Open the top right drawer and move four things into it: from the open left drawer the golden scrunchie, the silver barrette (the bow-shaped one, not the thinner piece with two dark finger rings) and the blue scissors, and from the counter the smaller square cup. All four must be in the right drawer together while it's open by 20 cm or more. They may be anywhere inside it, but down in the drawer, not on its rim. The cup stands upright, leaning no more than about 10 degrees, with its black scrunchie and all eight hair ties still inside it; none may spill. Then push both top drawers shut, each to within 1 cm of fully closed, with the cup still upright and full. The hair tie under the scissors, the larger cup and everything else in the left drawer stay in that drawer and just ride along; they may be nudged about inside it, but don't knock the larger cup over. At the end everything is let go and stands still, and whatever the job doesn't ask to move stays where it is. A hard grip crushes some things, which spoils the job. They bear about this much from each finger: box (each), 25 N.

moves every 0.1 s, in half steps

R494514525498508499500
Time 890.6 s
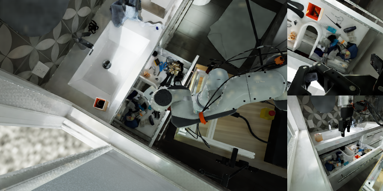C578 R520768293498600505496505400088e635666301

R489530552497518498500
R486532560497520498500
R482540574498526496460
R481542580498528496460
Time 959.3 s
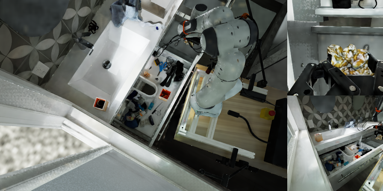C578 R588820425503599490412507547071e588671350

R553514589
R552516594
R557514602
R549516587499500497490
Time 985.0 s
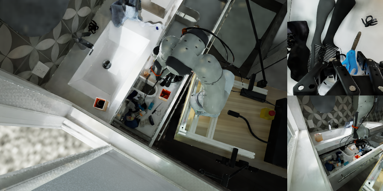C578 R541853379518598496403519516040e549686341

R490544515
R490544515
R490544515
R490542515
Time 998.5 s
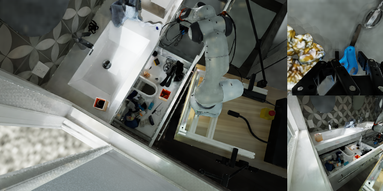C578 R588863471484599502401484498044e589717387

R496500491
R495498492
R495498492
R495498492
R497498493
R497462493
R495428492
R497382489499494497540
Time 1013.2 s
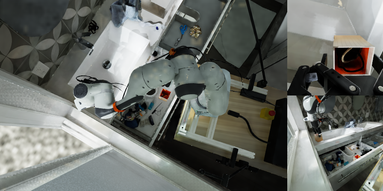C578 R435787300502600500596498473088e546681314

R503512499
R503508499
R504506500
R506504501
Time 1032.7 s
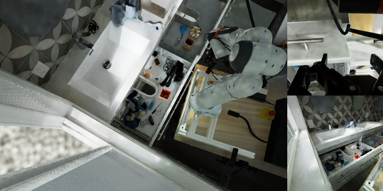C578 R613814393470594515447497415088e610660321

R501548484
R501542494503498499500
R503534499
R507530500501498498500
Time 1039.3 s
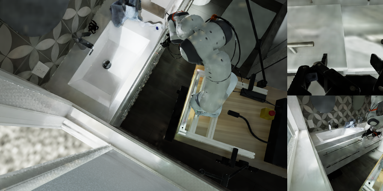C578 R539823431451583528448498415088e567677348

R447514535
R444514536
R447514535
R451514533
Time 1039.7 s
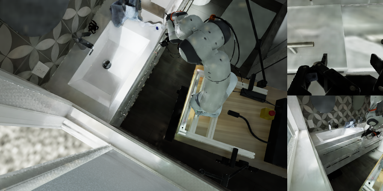C578 R537823432452583528447498415088e566678348

R452514531
R452514531
R452514531
R452514531
R452514531
R452514531
R452514531
R478504517
R501492503
R504492500
R527482486
R544478471
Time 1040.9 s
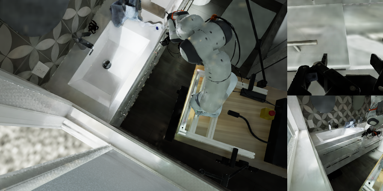C578 R539821433452582530446499416088e568676347

R553478460
R551480456498496503500
R535486463498494503500
R527488468498494503500
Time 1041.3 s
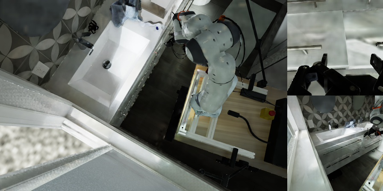C578 R546818429452582530445499416088e572672344

R522492472498494503500
R522494476498494503500
R523496479498494503500
R522496480498494503500
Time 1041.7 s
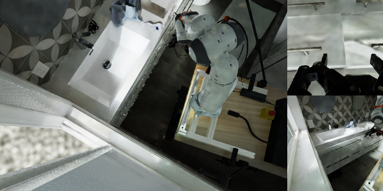C578 R549817426452583529445498416088e575670343

R519496481498494503500
R518496483500494504500
R515496483500494504500
R511498486500494504500
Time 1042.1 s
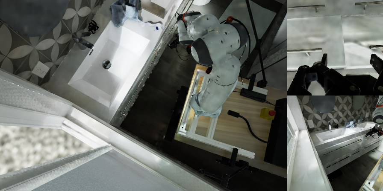C578 R552816425452583529446498416088e577669342

R506500490500494504500
R503502492498494503500
R501504494498494503500
R501504494
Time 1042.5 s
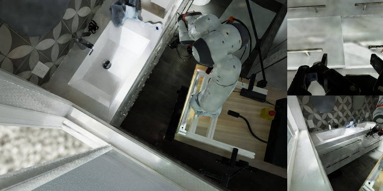C578 R552815424452583529446498416088e578669341

R500504496
R500504496
R499504497
hold
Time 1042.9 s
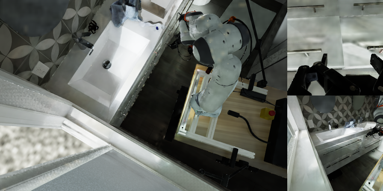C578 R552816424450582528447497415088e579669342

hold
hold
hold
hold
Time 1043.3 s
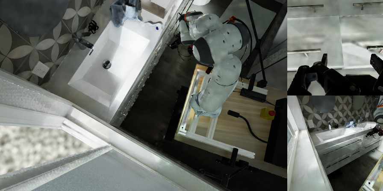C578 R552816424450582527448496415088e579669342

hold
hold
hold
hold
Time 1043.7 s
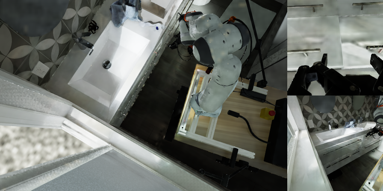C578 R552816423449582527448496415088e579669342

hold
hold
hold
hold
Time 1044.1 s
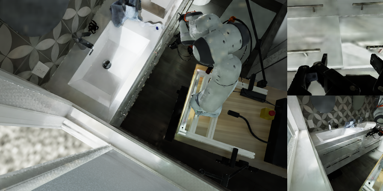C578 R552816423449582527448496415088e579669342

done
